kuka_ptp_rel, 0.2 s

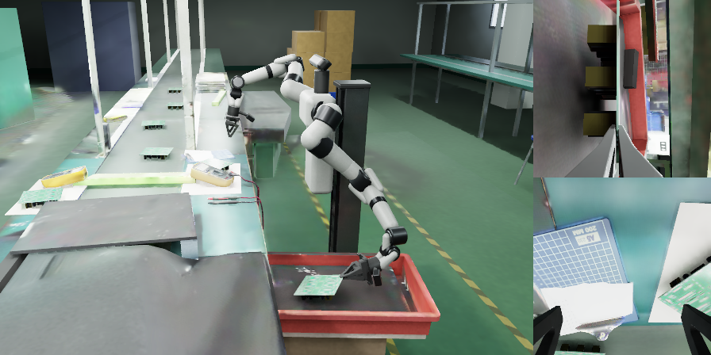R joints -24 108 -18 -120 -67 -62 -12, 357 -394 140, 18 1 -98, -3 100 0, 89. L joints 51 8 78 -79 52 60 -78, -19 476 -160, 96 17 -23, 25 -12 96, 2. Camera 367 1867 725, -8 -94 -34, -100 8 0

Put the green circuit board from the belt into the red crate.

R: GRIP(89.1)
L: PTP_REL {A1 -0.55, A2 0.14, A3 -0.44, A4 1.34, A5 -0.77, A6 -1.18, A7 -0.80}
L: GRIP(0.0)
